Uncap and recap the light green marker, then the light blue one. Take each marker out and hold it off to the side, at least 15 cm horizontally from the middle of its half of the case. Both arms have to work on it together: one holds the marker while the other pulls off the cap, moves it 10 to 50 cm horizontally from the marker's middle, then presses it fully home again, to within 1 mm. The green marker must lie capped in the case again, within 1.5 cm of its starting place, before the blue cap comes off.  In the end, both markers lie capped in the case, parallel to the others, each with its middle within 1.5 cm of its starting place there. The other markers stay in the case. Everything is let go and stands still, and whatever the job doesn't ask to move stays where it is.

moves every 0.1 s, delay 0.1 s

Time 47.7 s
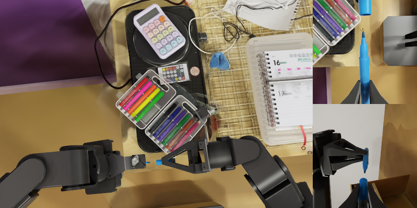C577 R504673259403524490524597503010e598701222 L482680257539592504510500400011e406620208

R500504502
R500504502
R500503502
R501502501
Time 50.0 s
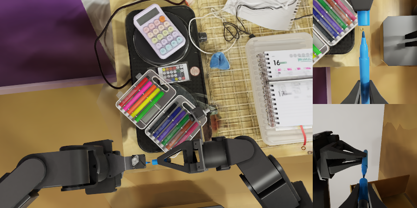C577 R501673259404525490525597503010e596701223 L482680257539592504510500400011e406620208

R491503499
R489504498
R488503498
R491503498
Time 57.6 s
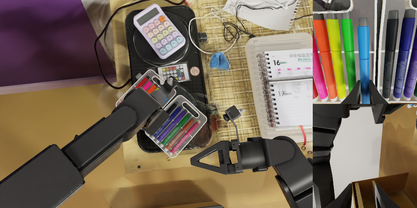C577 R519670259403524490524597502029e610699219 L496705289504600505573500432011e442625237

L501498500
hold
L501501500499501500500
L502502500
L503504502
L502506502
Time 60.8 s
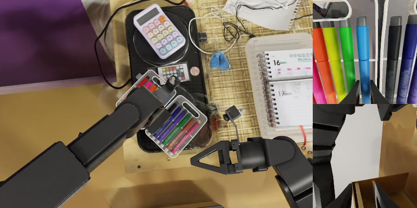C577 R519670259403524490524597502029e610699219 L497707290504600503572500431013e444626238

L502474507
L503465507
L503456507503500498500
L503454504504500498500
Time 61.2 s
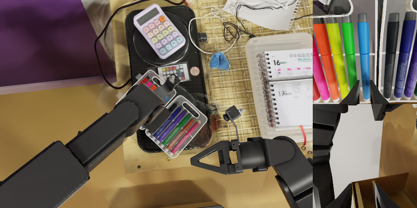C577 R519670259403524490524597502029e610699219 L497701291503600502573499432013e443623238

L501459498503501498500
L499473496
L498483500e496485495
L499488501e499488497
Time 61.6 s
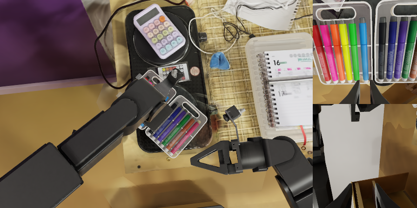C577 R519670259403524490524597502029e610699219 L497694290505600502573498431013e442618237

L498487502
L501488501
L501489501
L501491500
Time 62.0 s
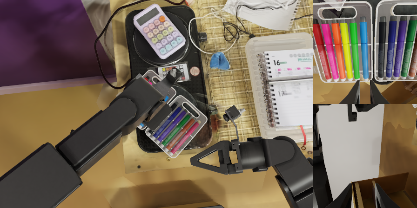C577 R519670259403524490524597502029e610699219 L497692290504600503572499431013e442617236

L499495500
L499498500
hold
hold
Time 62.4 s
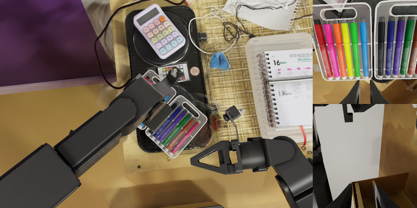C577 R519670259403524490524597502029e610699219 L497691290504600504572500431013e442616236

hold
hold
hold
hold
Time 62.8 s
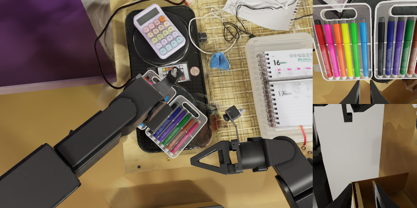C577 R519670259403524490524597502029e610699219 L497691290504600504572500431013e442616236

hold
hold
hold
hold
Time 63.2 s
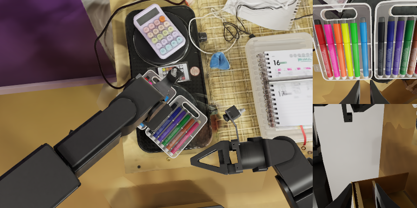C577 R519670259403524490524597502029e610699219 L497691290504600504572500431013e442616236

hold
hold
hold
hold
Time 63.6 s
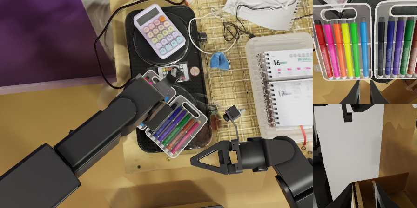C577 R519670259403524490524597502029e610699219 L497691290504600504572500431013e442616236

done
